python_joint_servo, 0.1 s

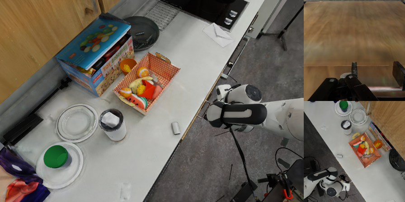R joints -8 44 -2 -112 41 169 -65, 635 -137 60, 28 6 -96, -29 96 -2, 53. Camera 514 348 1004, 34 -29 -89, -64 -77 0
arm.servo_j([-0.142, 0.770, -0.032, -1.953, 0.708, 2.953, -1.138])
arm.gripper.move(0.053)

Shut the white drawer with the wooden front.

arm.servo_j([-0.133, 0.794, -0.032, -1.883, 0.703, 2.909, -1.111])
